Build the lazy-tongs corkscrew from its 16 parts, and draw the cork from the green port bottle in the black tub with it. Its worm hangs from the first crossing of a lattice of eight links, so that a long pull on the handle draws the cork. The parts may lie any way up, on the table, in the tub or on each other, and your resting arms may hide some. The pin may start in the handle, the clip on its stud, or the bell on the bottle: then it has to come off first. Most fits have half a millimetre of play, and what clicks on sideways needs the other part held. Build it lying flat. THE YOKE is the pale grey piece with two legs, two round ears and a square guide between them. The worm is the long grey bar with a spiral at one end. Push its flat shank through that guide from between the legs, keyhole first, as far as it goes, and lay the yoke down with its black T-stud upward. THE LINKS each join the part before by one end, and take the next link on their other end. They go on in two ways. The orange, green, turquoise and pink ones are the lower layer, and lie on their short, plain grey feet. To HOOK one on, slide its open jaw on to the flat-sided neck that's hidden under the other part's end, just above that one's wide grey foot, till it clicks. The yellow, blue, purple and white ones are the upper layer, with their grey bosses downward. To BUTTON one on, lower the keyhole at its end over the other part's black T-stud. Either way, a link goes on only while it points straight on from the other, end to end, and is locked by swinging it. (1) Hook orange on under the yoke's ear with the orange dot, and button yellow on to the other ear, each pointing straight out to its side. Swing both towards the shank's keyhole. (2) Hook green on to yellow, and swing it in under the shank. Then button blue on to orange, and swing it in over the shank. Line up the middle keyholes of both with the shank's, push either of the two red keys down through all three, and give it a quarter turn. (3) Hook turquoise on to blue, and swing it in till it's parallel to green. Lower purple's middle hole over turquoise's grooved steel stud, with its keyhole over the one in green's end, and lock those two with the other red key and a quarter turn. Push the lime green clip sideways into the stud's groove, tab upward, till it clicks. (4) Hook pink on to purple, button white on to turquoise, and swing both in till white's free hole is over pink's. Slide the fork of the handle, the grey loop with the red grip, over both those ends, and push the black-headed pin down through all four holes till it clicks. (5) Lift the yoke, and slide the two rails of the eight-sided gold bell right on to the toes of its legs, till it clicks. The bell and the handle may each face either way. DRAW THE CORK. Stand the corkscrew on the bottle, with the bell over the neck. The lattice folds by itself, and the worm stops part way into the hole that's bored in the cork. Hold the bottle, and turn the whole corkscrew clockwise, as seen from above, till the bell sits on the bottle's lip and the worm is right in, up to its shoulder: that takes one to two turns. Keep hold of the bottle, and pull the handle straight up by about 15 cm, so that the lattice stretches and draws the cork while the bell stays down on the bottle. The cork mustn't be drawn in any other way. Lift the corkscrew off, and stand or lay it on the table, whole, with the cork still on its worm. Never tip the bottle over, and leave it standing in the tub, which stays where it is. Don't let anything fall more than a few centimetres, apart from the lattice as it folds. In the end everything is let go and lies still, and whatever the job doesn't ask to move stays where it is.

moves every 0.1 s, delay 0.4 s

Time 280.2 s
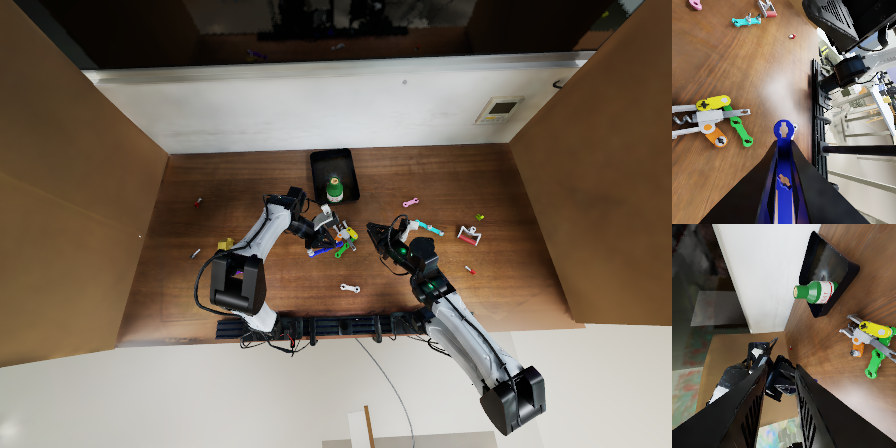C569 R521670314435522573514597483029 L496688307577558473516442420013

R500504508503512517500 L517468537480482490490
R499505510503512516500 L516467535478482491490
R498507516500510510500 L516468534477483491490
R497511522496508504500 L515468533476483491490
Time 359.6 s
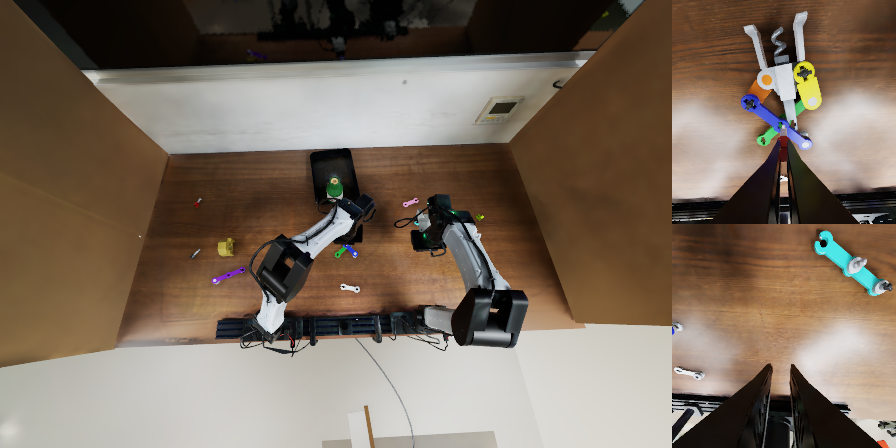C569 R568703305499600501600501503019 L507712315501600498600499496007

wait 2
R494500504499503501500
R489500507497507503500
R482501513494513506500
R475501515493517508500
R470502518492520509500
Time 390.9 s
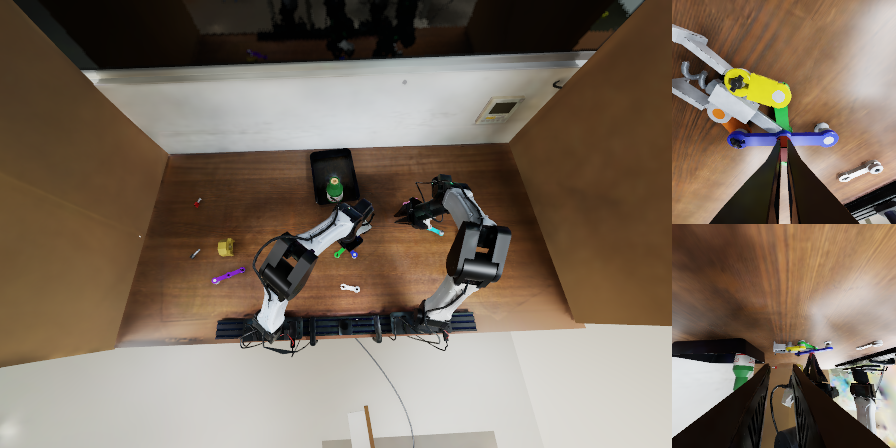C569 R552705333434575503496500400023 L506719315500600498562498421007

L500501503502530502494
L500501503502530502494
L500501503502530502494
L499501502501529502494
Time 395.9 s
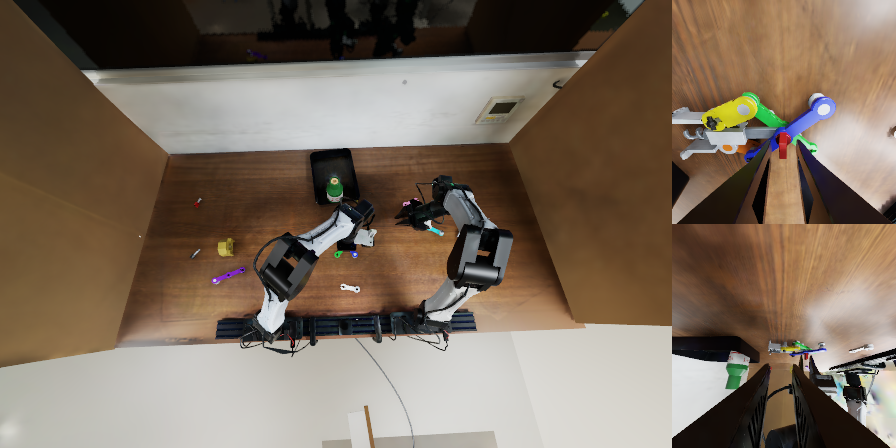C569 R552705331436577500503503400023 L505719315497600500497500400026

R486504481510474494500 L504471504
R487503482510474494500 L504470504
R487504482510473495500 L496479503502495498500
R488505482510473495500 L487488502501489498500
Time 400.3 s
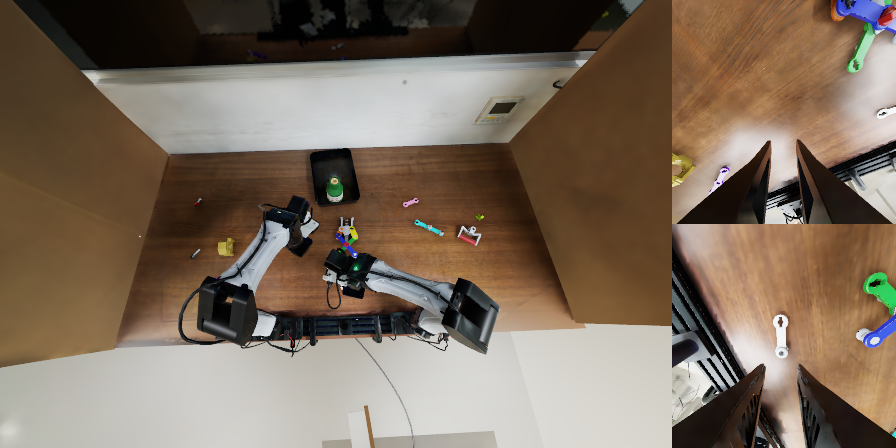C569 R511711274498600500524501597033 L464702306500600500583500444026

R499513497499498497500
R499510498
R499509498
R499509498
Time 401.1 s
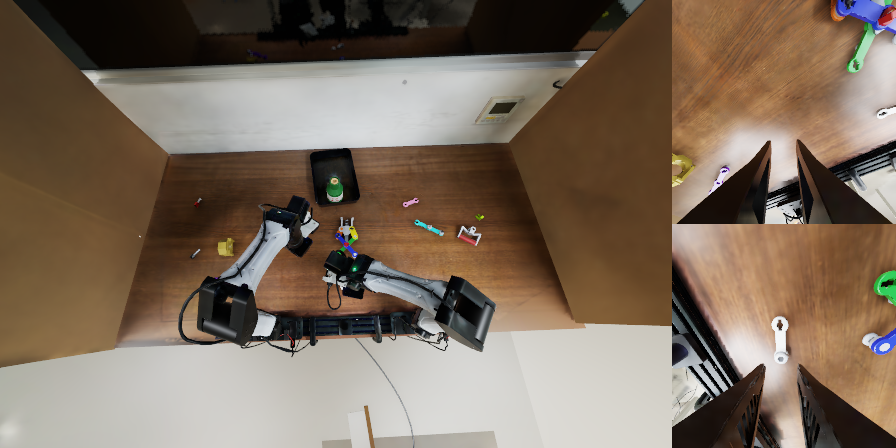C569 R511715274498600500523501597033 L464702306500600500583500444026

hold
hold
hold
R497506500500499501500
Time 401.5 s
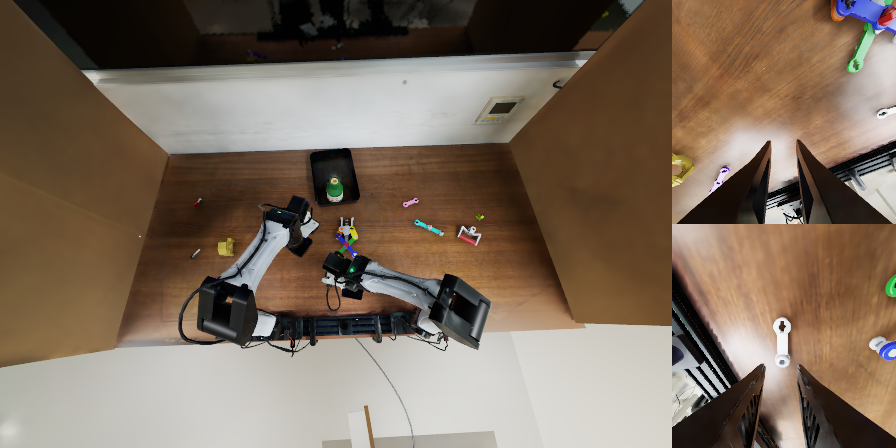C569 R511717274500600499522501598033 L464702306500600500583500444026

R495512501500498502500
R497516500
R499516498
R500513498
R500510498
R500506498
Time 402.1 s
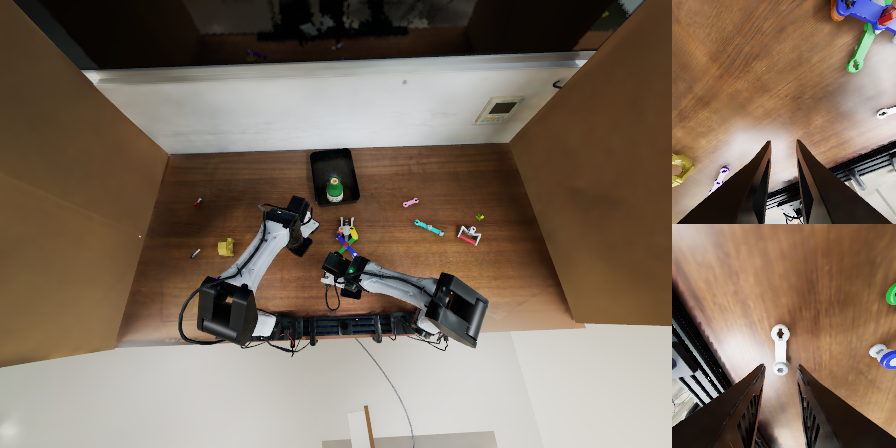C569 R509719275498600500521500598033 L464702306500600500583500444026

R499505499
R499506499
R499507499
R500506498
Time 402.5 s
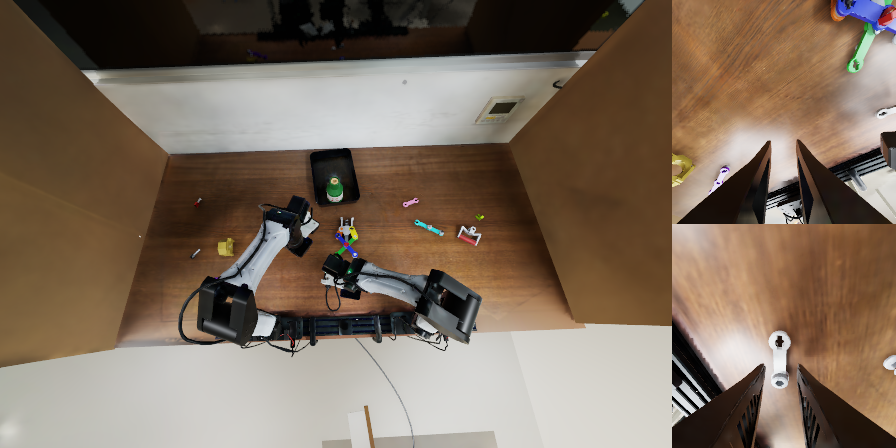C569 R509724274499600500520500598033 L464702306500600500583500444026

R500505498
R500503498
R500501498
hold
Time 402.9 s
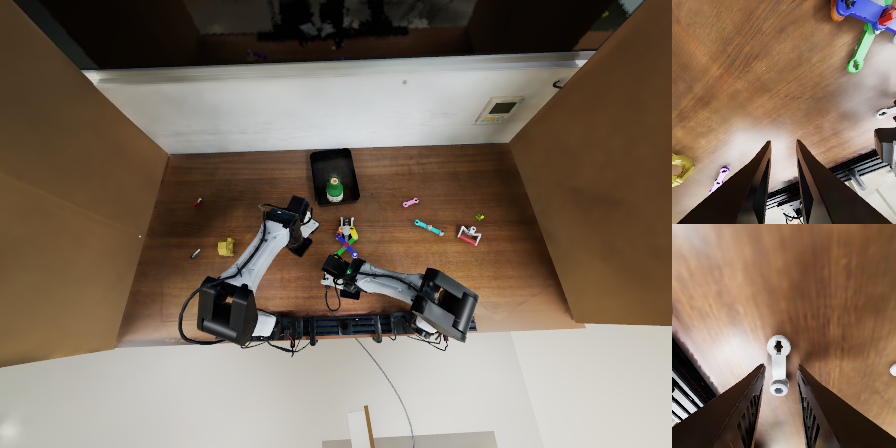C569 R509726275499600500520500598033 L464702306500600500583500444026

hold
R499500499499499501468
R499500499500499501468
R501501500500500500488
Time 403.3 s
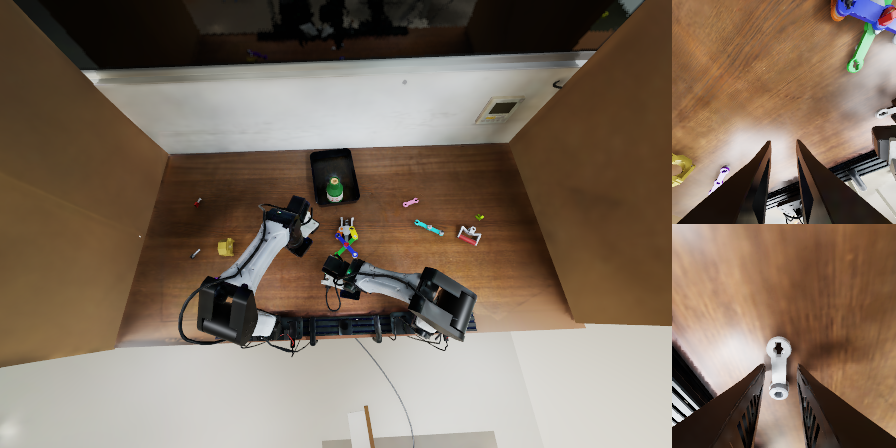C569 R509727274499600500520500598033 L464702306500600500583500444026

R501501501500500500488
R501501501500500500488
hold
R501493501
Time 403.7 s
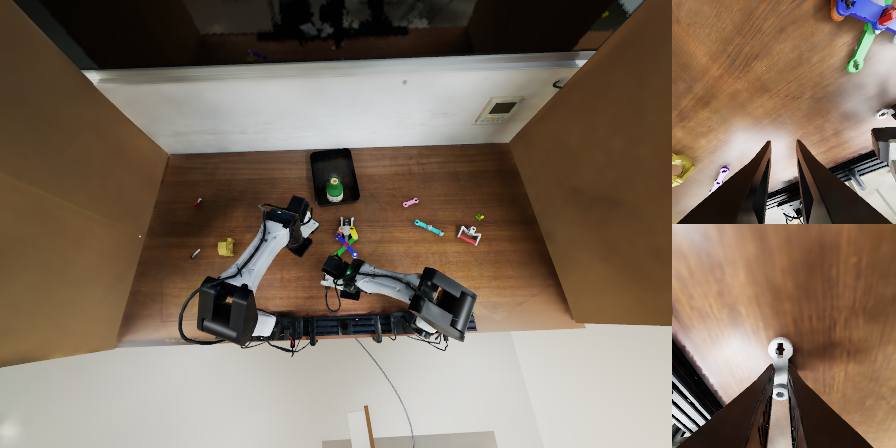C569 R509727274498600499519501598014 L464702306500600500583500444026

R501485501
R501471501
R497456503
R488448508504501506490
R483448510505501508490
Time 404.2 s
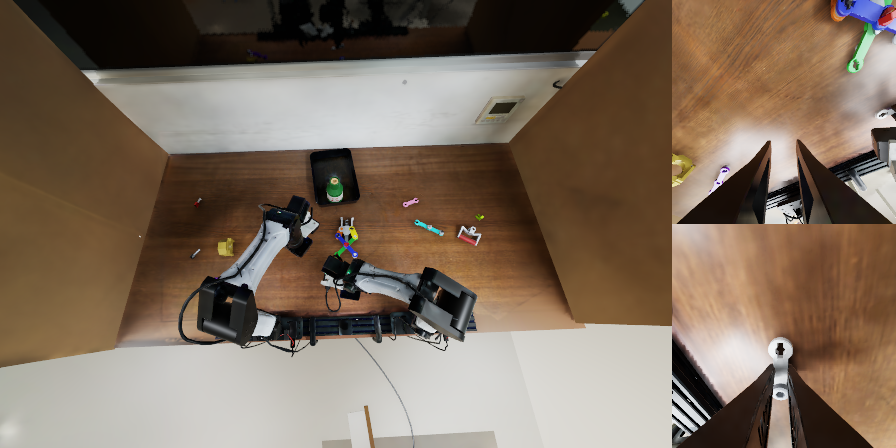C569 R509727274499600499519501598014 L464702306500600500583500444026

R499464516504498506490
R513479522503496505490
R525488527503493503490
R533494526502491501490
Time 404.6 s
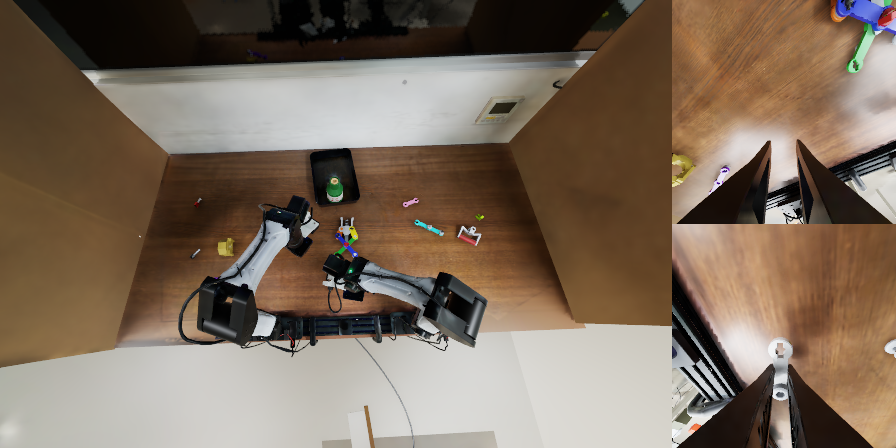C569 R512718272502600497519503598014 L464702306500600500583500444026

R535497521501489500490
R536497521501487500490
R536497522501486501490
R535497521502486501490
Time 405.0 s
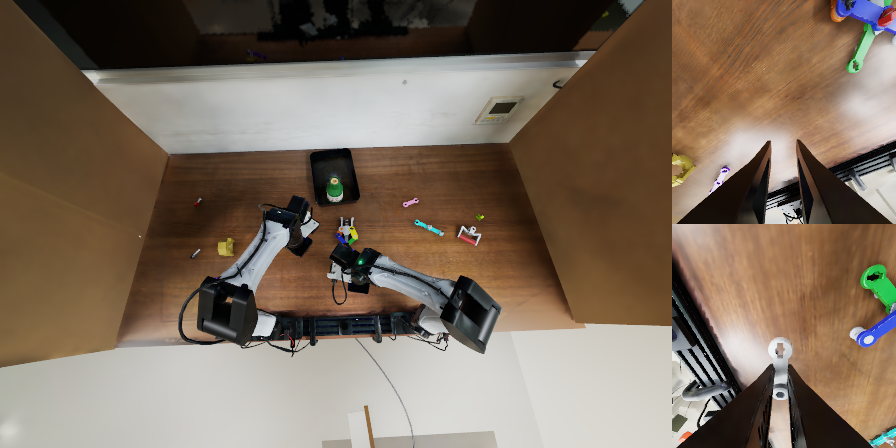C569 R516713279499600499517501598014 L464702306500600500583500444026

R534497521502486501490
R534497523502486501490
R533497523502486501490
R534498523502485500490
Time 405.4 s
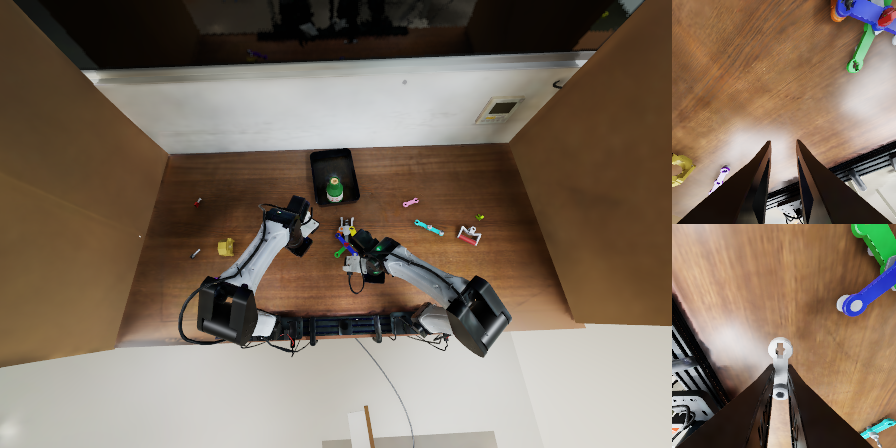C569 R529714286500600498510502599014 L464702306500600500583500444026

R535500522502485500490
R534501521501486500490
R535502521500486499490
R535501522500486499490
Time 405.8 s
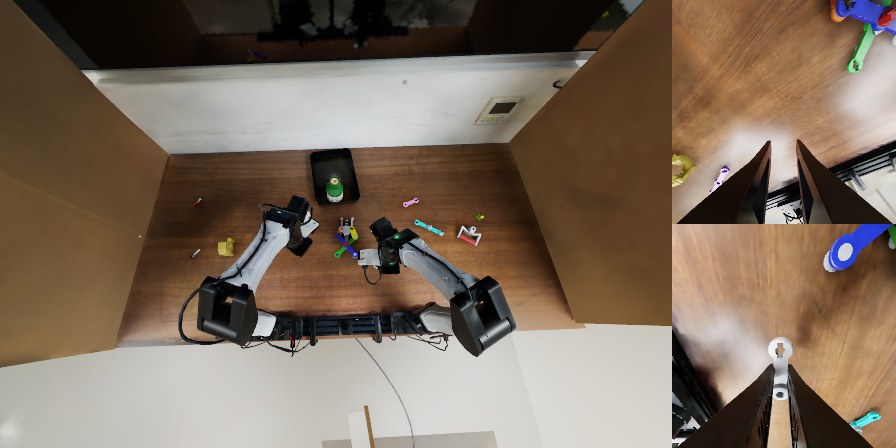C569 R541715293500600498501502600014 L464702306500600500583500444026

R534499525502486500490
R527502526503487500490
R520505525504489500490
R514506521503491500490
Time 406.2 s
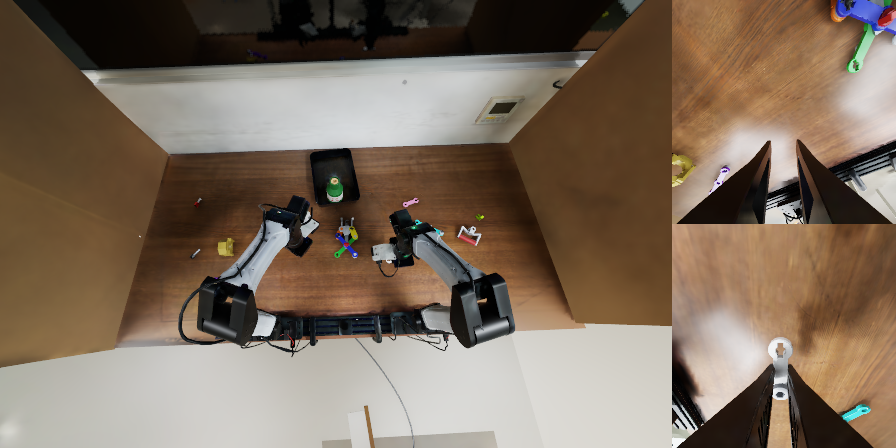C569 R553717298500600498491502600014 L464702306500600500583500444026

R512505517502494500490
R509502514502496500490
R506501512502497500490
R503501511
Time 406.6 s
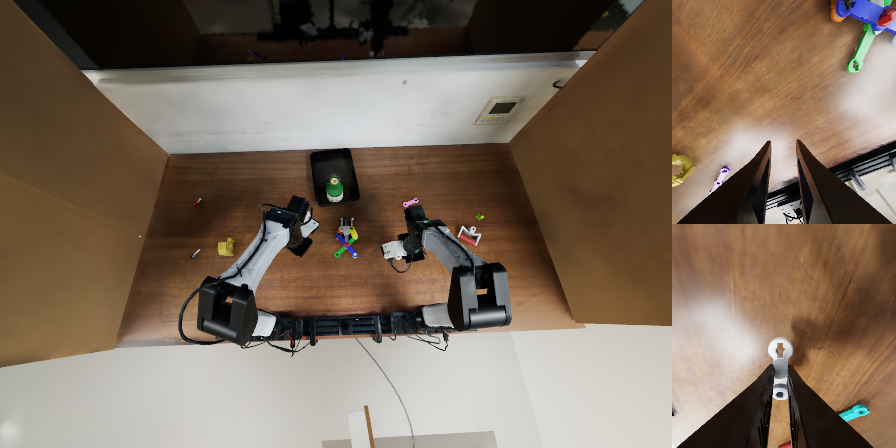C569 R561721303501600498481502598014 L464702306500600500583500444026

R503503509
R503504507
R502505505
R502506502
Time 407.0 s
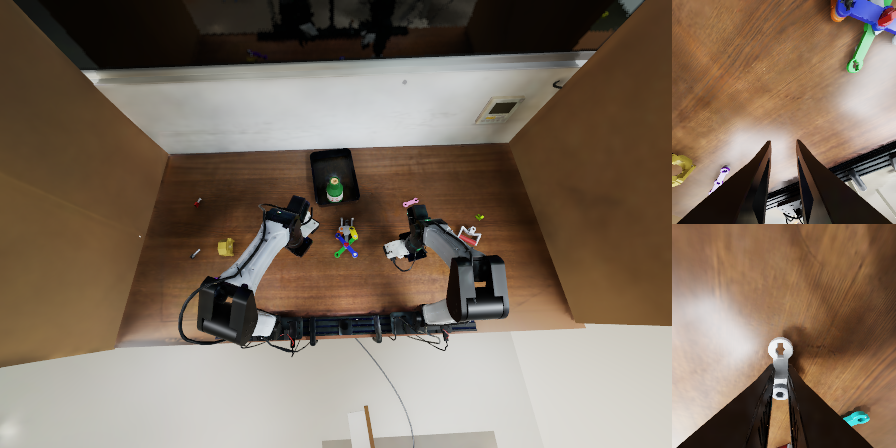C569 R564724305501600498476502597014 L464702306500600500583500444026

R502505500
R502502499
R502500500
R502500500
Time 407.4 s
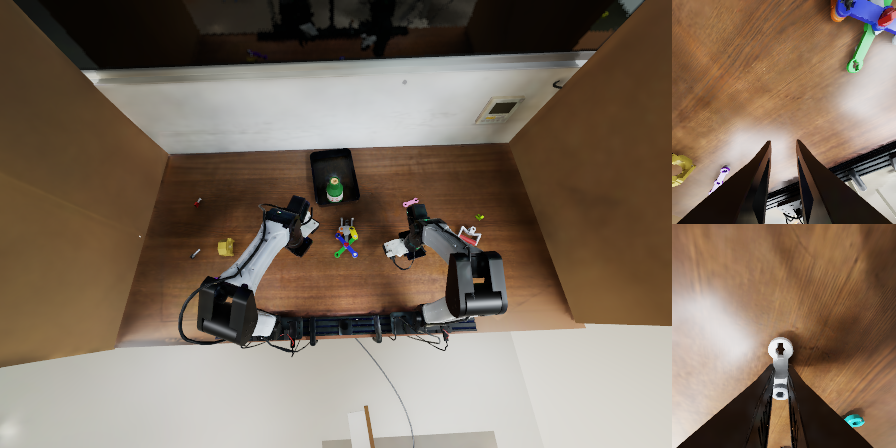C569 R564726307501600500475500597014 L464702306500600500583500444026

R502500500
R502500500
R502500500
R502500500
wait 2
R500500500500500500514
R500500500500500500510
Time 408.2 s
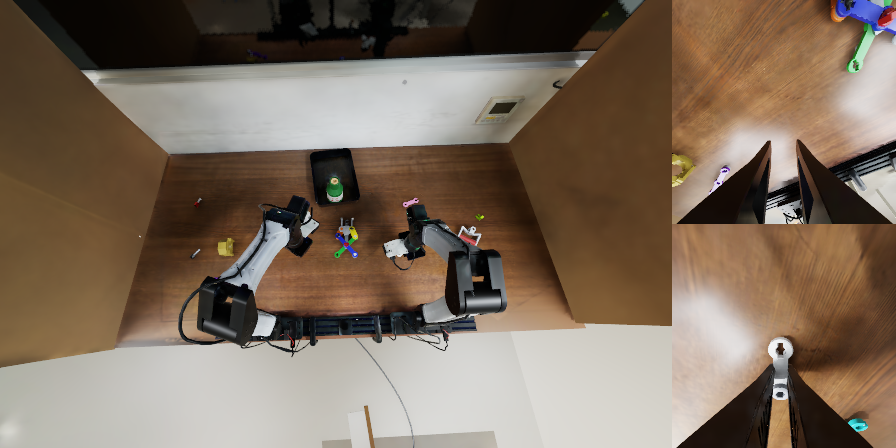C569 R564727307500600500476500597014 L464702306500600500583500444026

R500499500500500500507
hold
hold
hold
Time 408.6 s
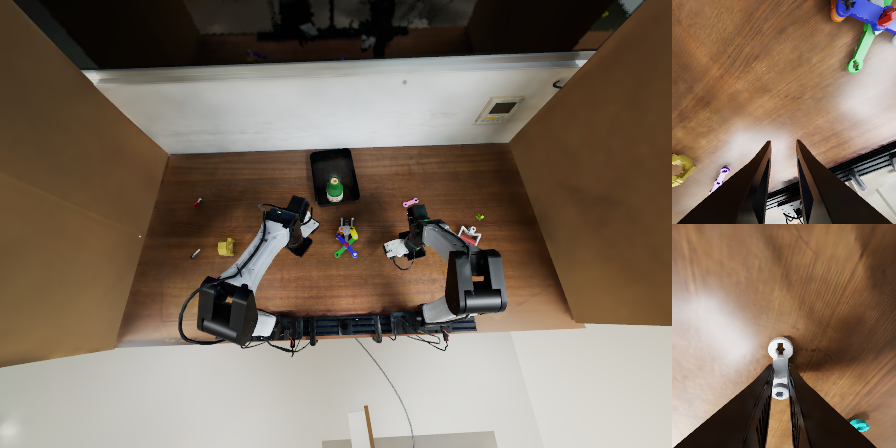C569 R564727307500600500476500597020 L464702306500600500583500444026

R500491501
R500484501
R500469503
R500455510505500500500
R499449515508500500500
R499452515508500501500
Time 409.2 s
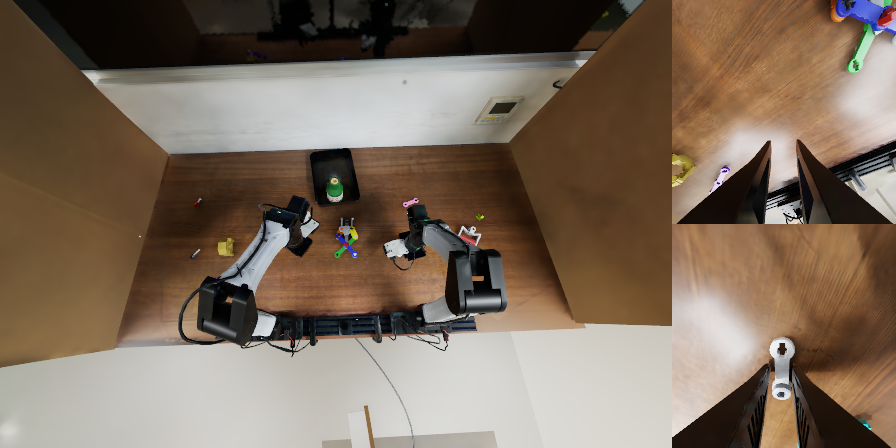C569 R564727306500600498476502597023 L464702306500600500583500444026

R506467517507505501500
R514479521506510500500
R523485525505517500500
R528489526504521500500
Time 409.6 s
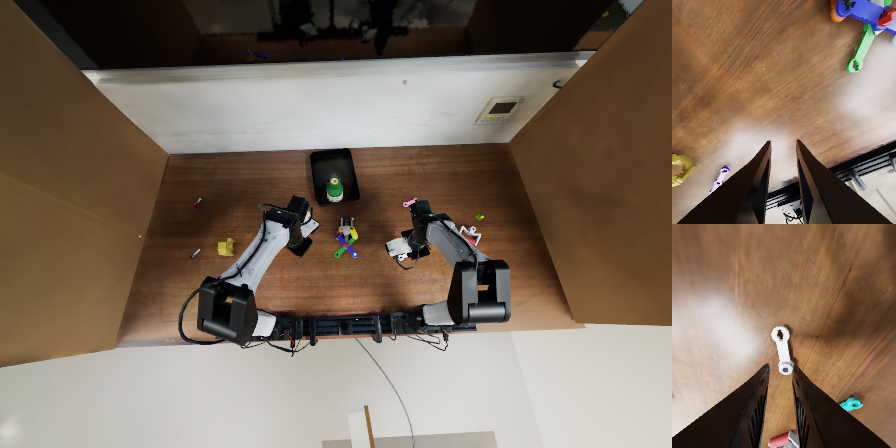C569 R564716305501600495476505597023 L464702306500600500583500444026

R531492527503524500500
R532492526502525500500
R532491527502526500500
R532491528502527500500
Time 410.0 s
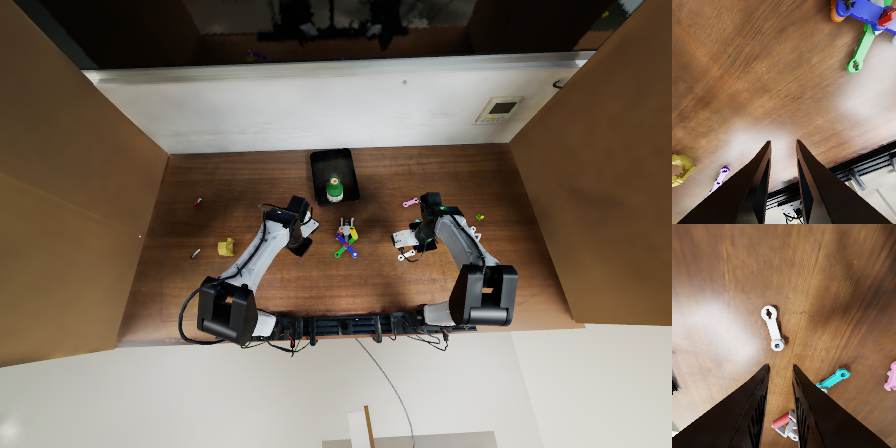C569 R570711310500600499486501599023 L464702306500600500583500444026

R531491528503527500510
R530491526503526500510
R521492519503520500505
R517496517502517500500
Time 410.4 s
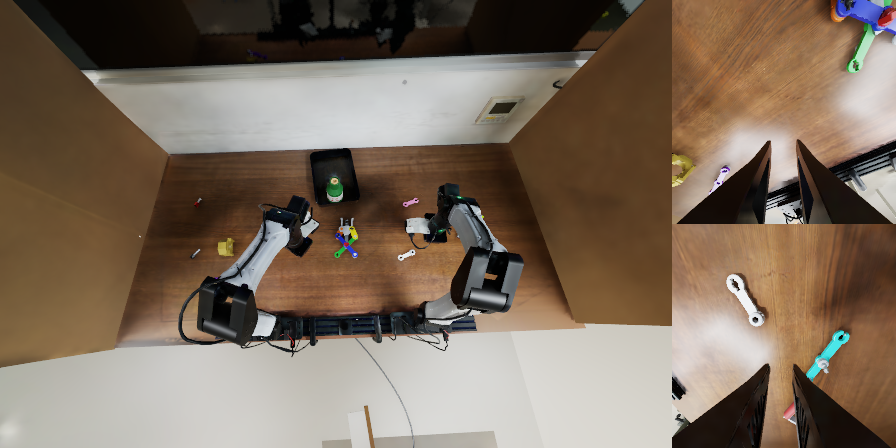C569 R581710317500600498512502599023 L464702306500600500583500444026

R514499516502515500500
R515501516502514500500
R512499513502512500500
R507500512503508499500
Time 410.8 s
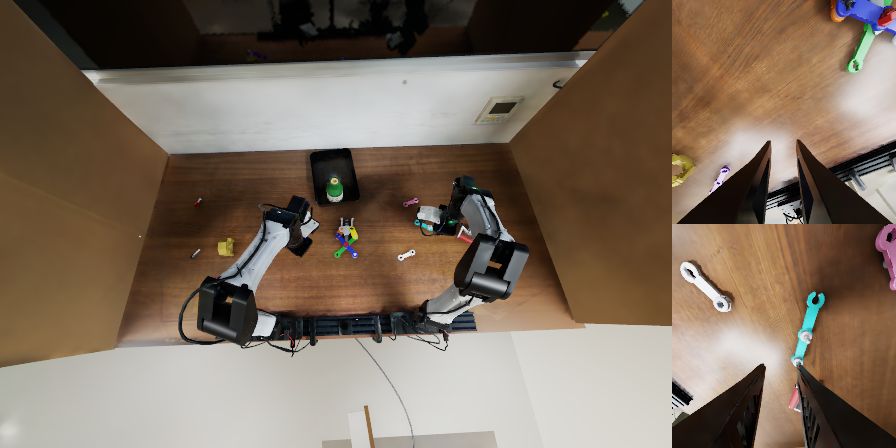C569 R591710324500600499534501594033 L464702306500600500583500444026

R503501510503506499500
R502503508502504500500
R501505507502504500500
R501506507502503500500
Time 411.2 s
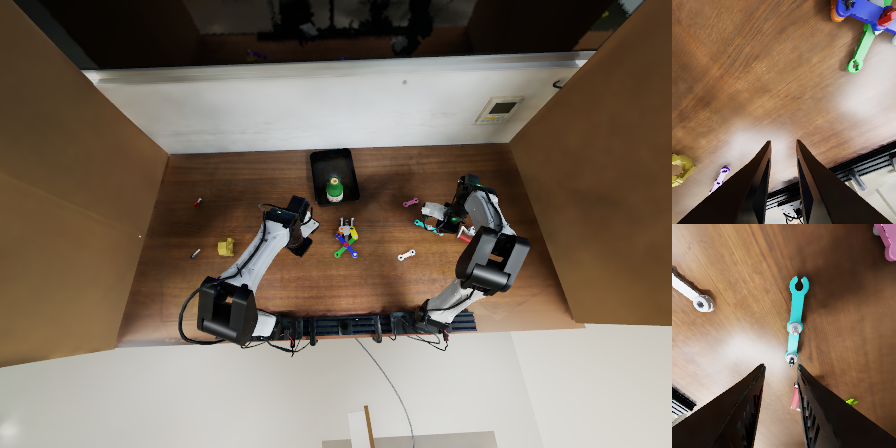C569 R595712326500600498544502590033 L464702306500600500583500444026

R501506506502503500500
R500505503502503500500
R500504501501503500500
R499503499
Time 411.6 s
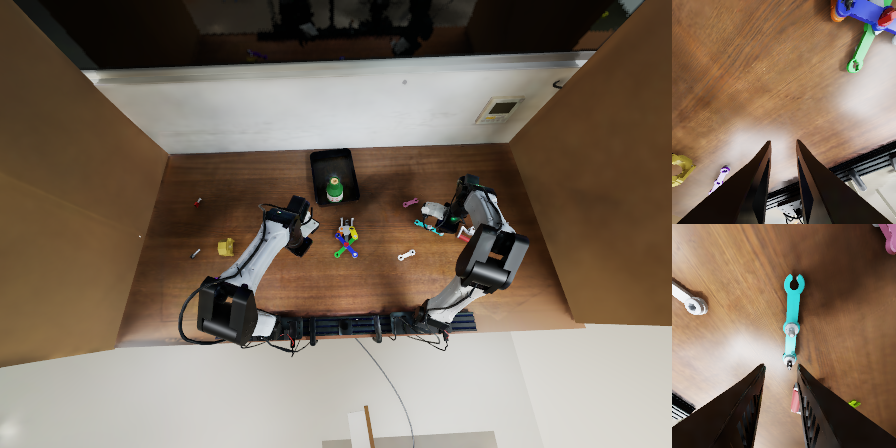C569 R595714327500600498546502589033 L464702306500600500583500444026

R499502499
R499502499
R499502499
hold
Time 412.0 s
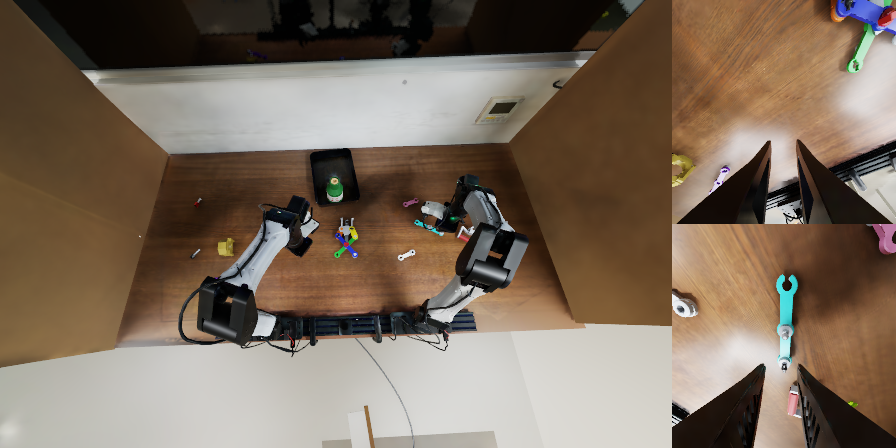C569 R596715328500600499546500589033 L464702306500600500583500444026

hold
hold
hold
hold
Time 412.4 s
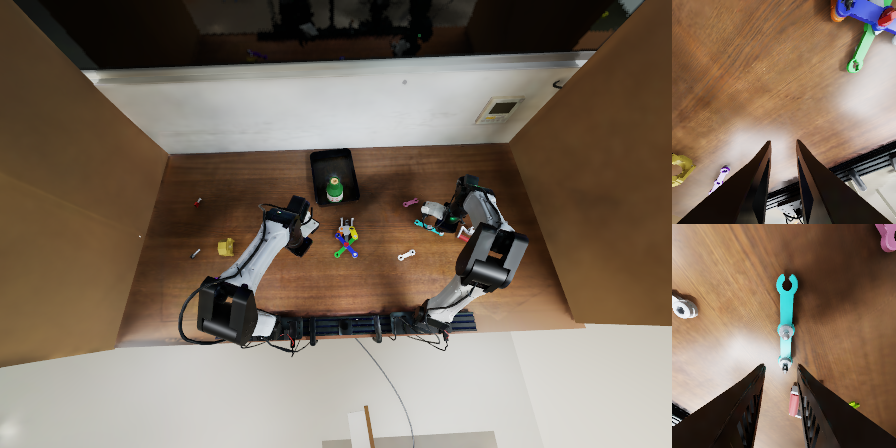C569 R596715328500600499547501588033 L464702306500600500583500444026

R500506502
R501512503
R500517502
R499518499499500502500
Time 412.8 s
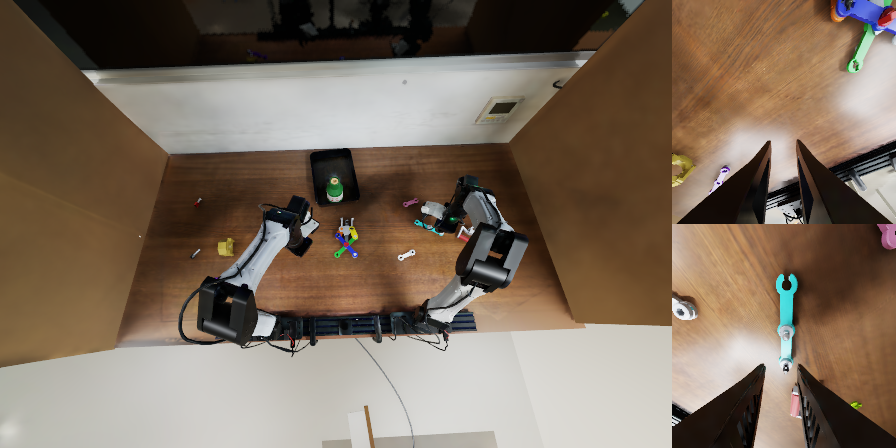C569 R596716328500600499548501587033 L464702306500600500583500444026

R499515498
R499512499
R498507500
R497507500
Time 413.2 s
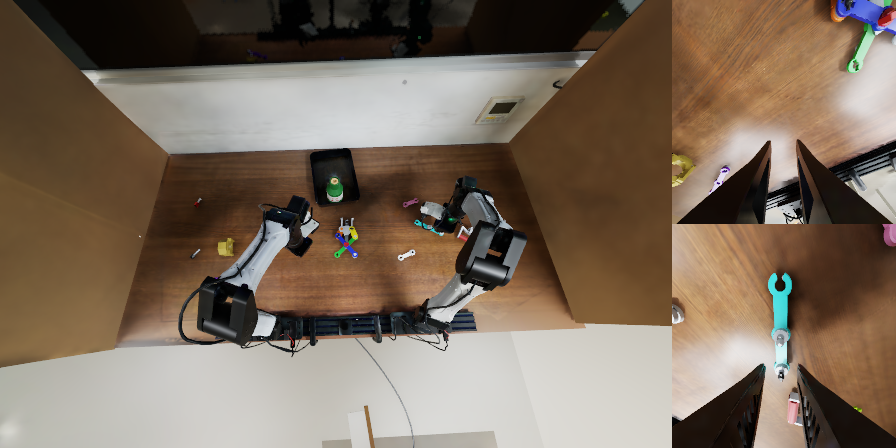C569 R596719329501600500548499587033 L464702306500600500583500444026

R497508500
R497510500
R497509499
R497507500
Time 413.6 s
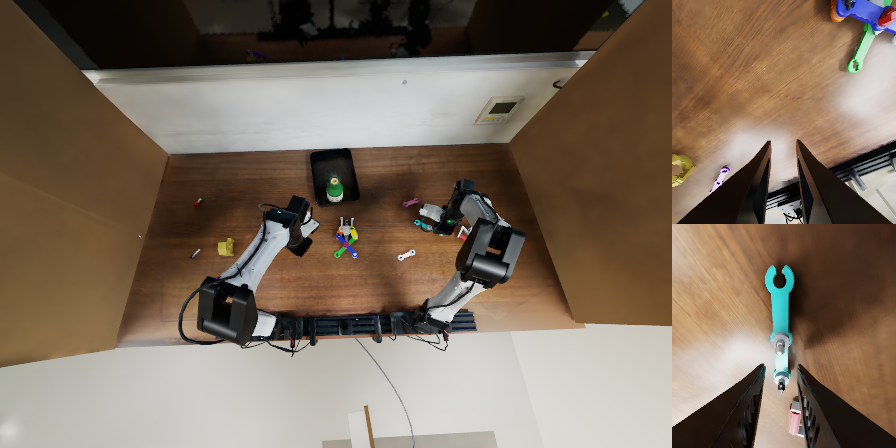C569 R596722329501600500549500587033 L464702306500600500583500444026

R497504500
R497503500
R497502500
R498502501
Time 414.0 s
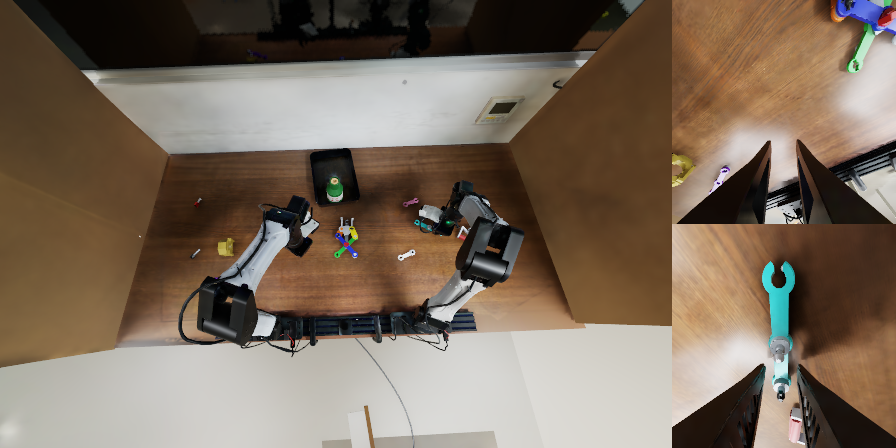C569 R596725329501600500549500587033 L464702306500600500583500444026

R498502501
R498502501
R498500501
hold
R499500501500500500468
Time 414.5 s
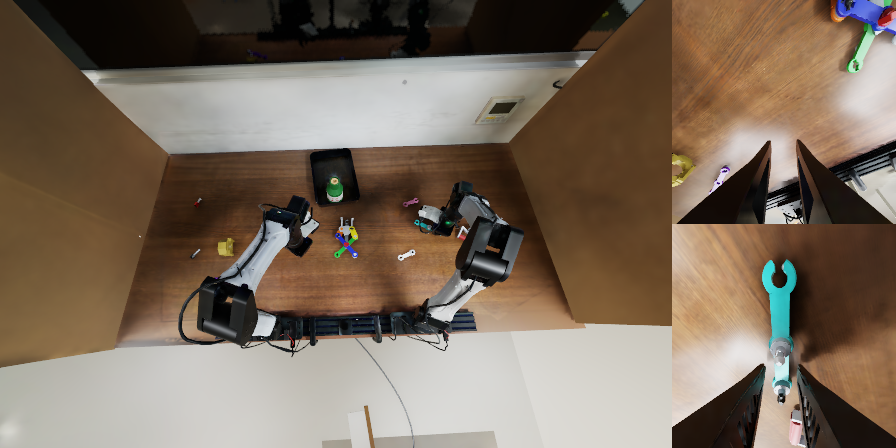C569 R596725328500600500549500587033 L464702306500600500583500444026

R500499501500500500468
R500499501500500500488
R500499501500500500487
R500499501500500500487
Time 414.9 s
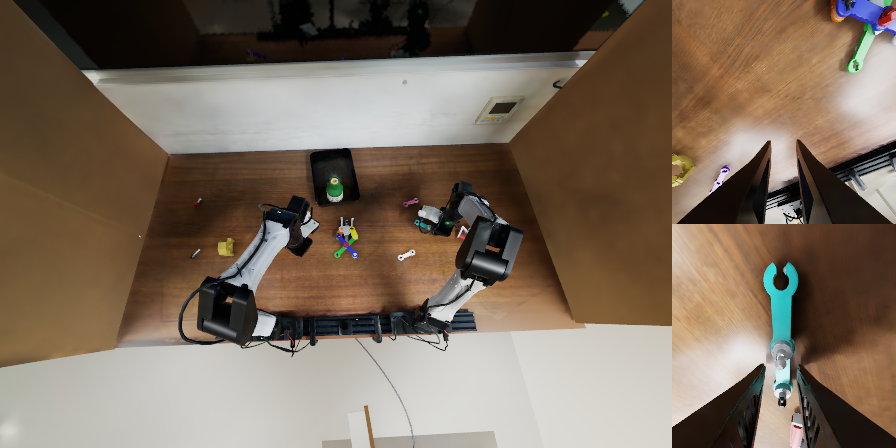C569 R596726328499600500549501587023 L464702306500600500583500444026

hold
R500492501 L505501502499496500500
R500484501 L510501503498491500500
R501469503 L516502507496483499500
R502456507503500499490 L521502508496478499500
R503449510506500498490 L524502509495474498500
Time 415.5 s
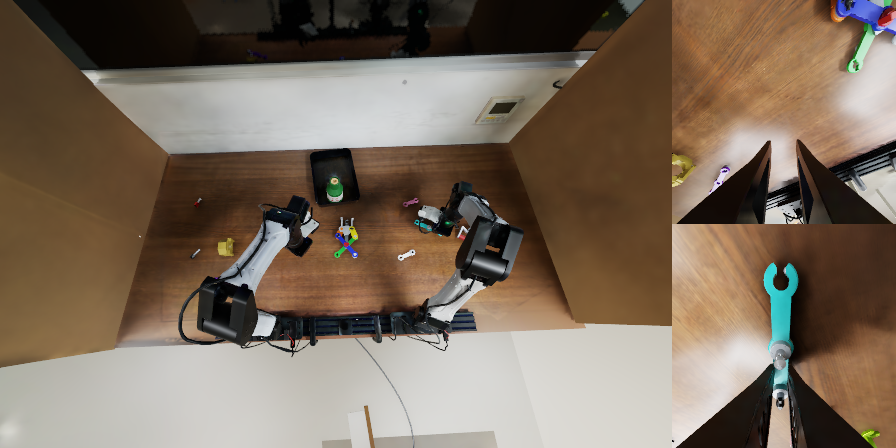C569 R596726328499600500549501587014 L464702306500600500583500444026

R504446511508500497490 L525502508494472498500
R491459503508502497490 L525502508494471498500
R479474493507503497490 L526503508494470498500
R468486481504505498490 L524502506494473498500
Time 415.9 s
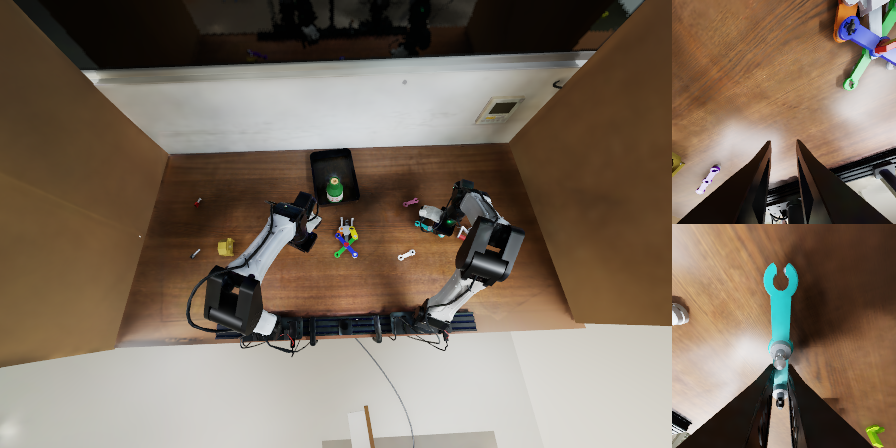C569 R595721326497600494549507587014 L468703309500600497590499456026

R462494475502506499490 L521502505495475498500
R465496476503508499490 L519502504495477498500
R466495476503509499490 L519502504495478498500
R466495475503510499490 L519502504495479498500
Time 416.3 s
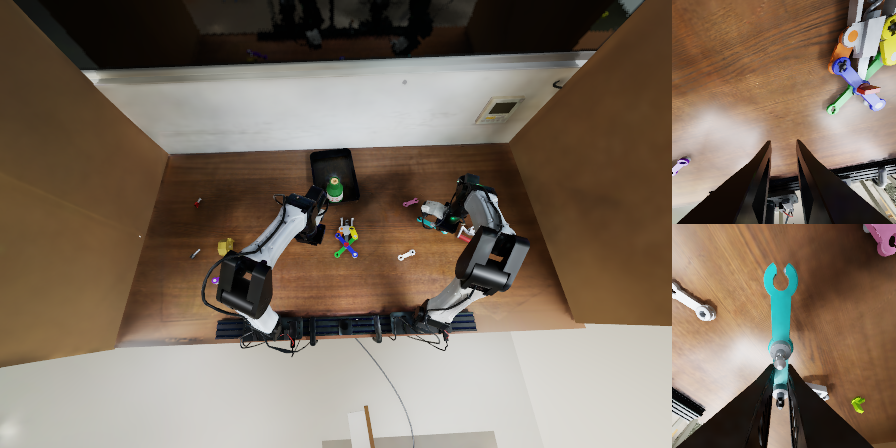C569 R592712325498600497550503586014 L476704313502600492598497480026

R466496476504510499490 L518502504495480499500
R466497476504510499490 L518502504494480499500
R466497475503510499490 L519503504494480499500
R466497475503510499490 L519503504494480498500
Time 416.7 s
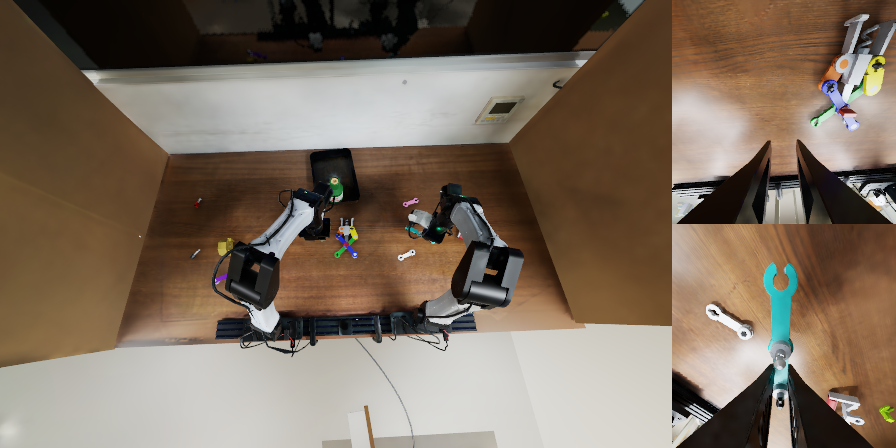C569 R580713316499600497554504584014 L481704315505599490600495502026

R466498476503511499490 L519503503494480498500
R467499476503511499490 L519503503494480499500
R468500476503512500490 L518503503494480499500
R468500475503512500490 L519503503494480499500
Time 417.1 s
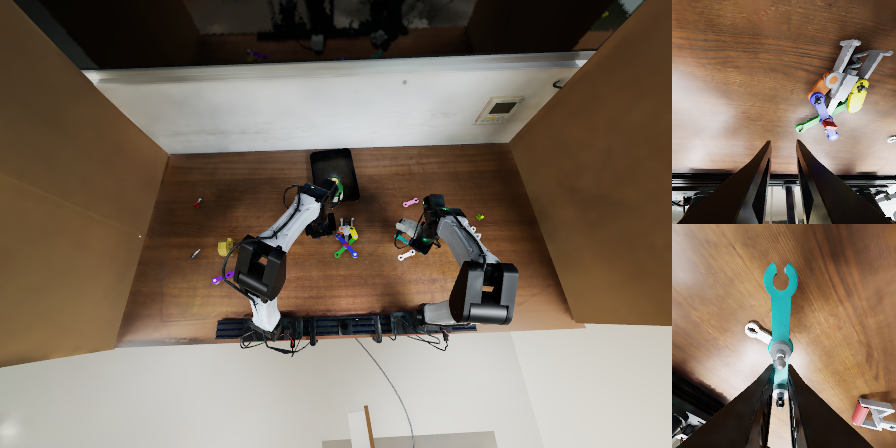C569 R568713307499600497559503581014 L486704318507599487598495520026

R467500475504512500490 L518503503494480499500
R467500476503512500490 L518503503494480499500
R468501475503513500490 L518508501494481499500
R468501475503513500490 L517512500494482499500
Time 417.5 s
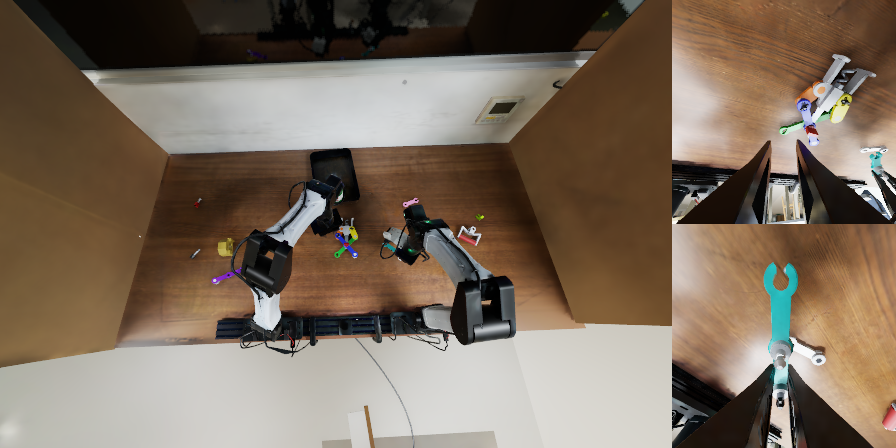C569 R557714299499600497564503577014 L491705320511598485593496537026

R468501475503513500490 L517516500494484499500
R480499485503512500490 L513512501496488499500
R484505491503511500490 L509513499497492499500
R485509493503509501490 L507514498498495499500
